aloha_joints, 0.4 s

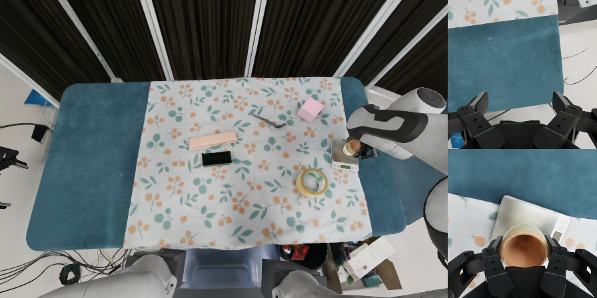R joints -15 21 -6 -127 4 147 4, 515 -443 70, 0 1 -100, -96 -30 0, 53. L joints 17 -41 31 -149 21 111 81, 219 535 305, 0 0 -100, -100 3 0, 85. Camera 158 33 836, 36 2 -93, 10 -100 2
[0.302, -0.709, 0.542, -2.595, 0.369, 1.942, 1.412, 1.00, -0.253, 0.358, -0.102, -2.221, 0.071, 2.573, 0.076, 0.62]

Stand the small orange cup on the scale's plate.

[0.302, -0.709, 0.542, -2.595, 0.368, 1.942, 1.412, 1.00, -0.250, 0.384, -0.101, -2.220, 0.076, 2.601, 0.075, 0.15]
